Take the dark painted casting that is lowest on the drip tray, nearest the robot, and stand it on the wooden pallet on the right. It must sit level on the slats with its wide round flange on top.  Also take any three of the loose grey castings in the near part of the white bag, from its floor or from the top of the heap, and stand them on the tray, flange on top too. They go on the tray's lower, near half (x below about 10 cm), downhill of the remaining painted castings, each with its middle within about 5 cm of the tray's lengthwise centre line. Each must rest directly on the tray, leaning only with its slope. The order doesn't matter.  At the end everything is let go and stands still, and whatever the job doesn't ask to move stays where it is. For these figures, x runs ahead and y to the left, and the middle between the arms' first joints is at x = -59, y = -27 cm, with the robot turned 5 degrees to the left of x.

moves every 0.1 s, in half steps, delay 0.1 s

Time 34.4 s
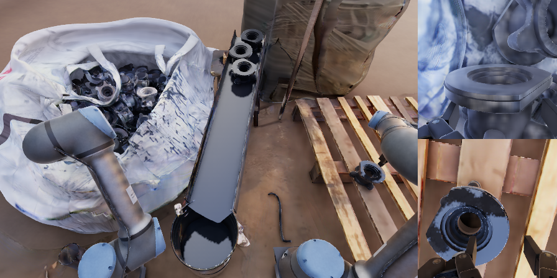C551 R706722388497600498598503519054 L381770413526594479564467430088

L506516494
L507514496
L507514496
L507512496
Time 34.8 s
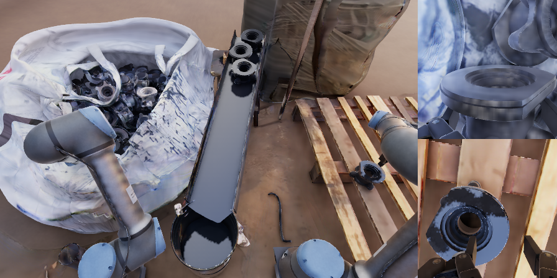C551 R706722388497600498598503519054 L382772413526594479564467430088

L505512494
L505510496
L505510496
L505508496
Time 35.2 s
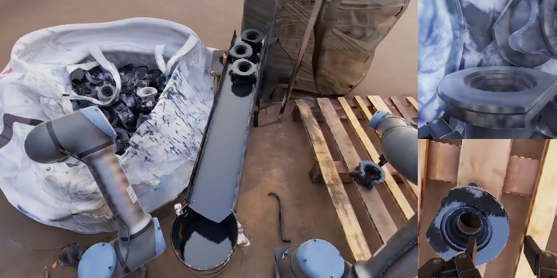C551 R706722388497600498598503519054 L382774412526594479564467430088

L505508496
L505508496
L505508496
L505508496
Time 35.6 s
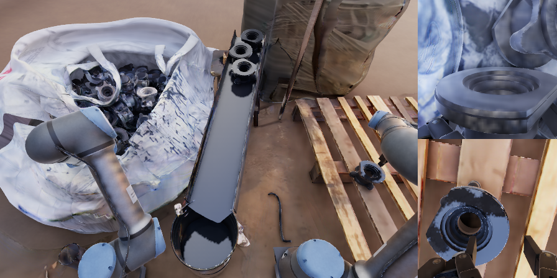C551 R706722388497600498598503519054 L383775412526594479564467430088

L503508497
L503508497
L505506496
L505506494
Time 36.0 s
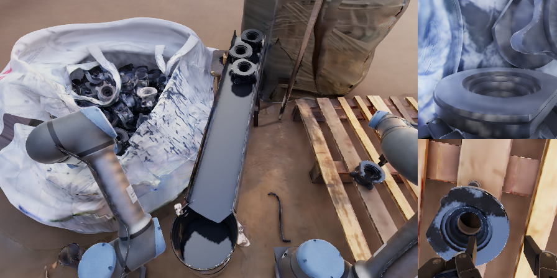C551 R706722388497600498598503519054 L383776412526594479564467430088

L505508494
L505508496
L503506497
L503504497
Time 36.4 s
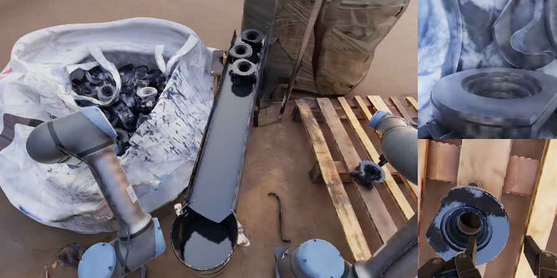C551 R706722388497600498598503519054 L383777412526594479564467431088

L503504497
L503504497
hold
hold
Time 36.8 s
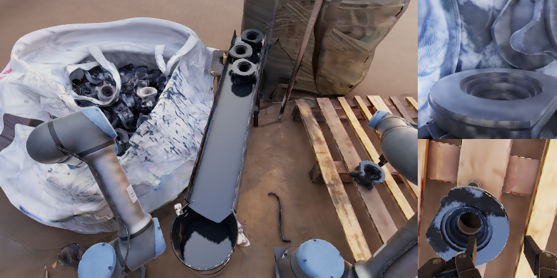C551 R706722388497600498598503519054 L383777411527594479564467431088

L500500500500500500460
L500500500500500500460
L500500500500500500460
L502500499498500501460
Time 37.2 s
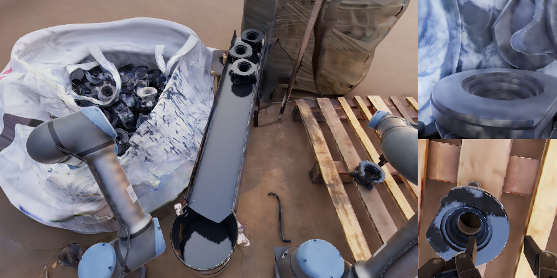C551 R706722388497600498598503519054 L383777412527594479564467430079

L502500499498500501460
L502500499498500501460
hold
hold
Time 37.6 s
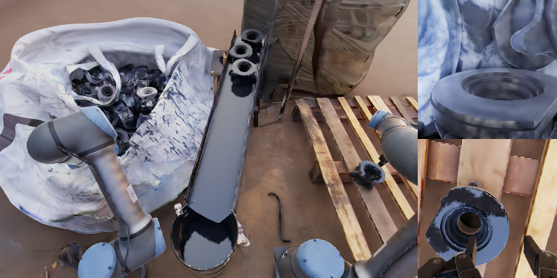C551 R706722388497600498598503519054 L383777412526594479564467431079

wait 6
R490494509
R463476535
R419450569503504501500
R370422601503506503500
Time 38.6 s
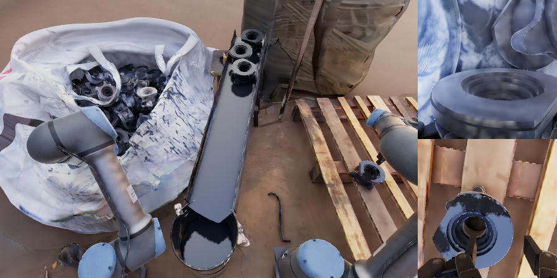C551 R700718393497600498598503518054 L383777412526594479564467431079

R327402619506506505500
R289386622504506505500
R256374612504508505500
R233366590500508508500
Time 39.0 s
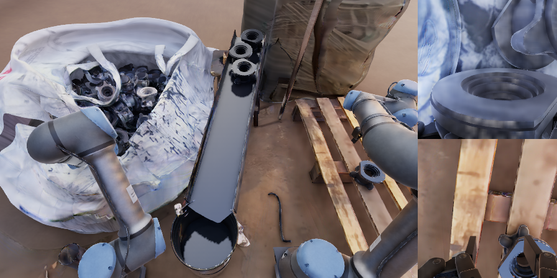C551 R663698415494600501599506514054 L383777412526594479564467431079

R324414548502504506500
R323414530500504506500
R301408514500506506500
R232376502497508509500
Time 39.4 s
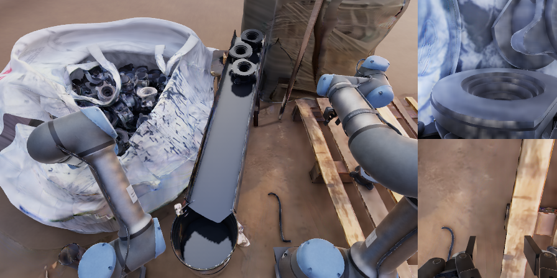C551 R625680423490599501599510511054 L383777412526594479564467431079

R256386477496508508500
R291400460496506508500
R331418454495506506500
R376440457497504505500
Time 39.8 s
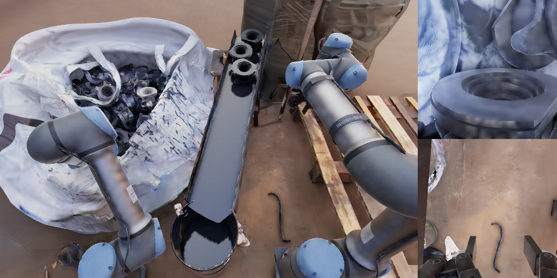C551 R585661417485599499599515506054 L383777412526594479564467431079

R424462471
R468484485
R492498496
hold
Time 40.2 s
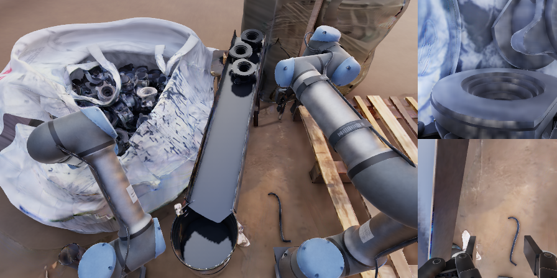C551 R576656413484599499599516505054 L383777412526594479564467431079

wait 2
R497500503
R485496511501504502500
R468488525503510503500
R449480539508516506500
R433474548511522507500
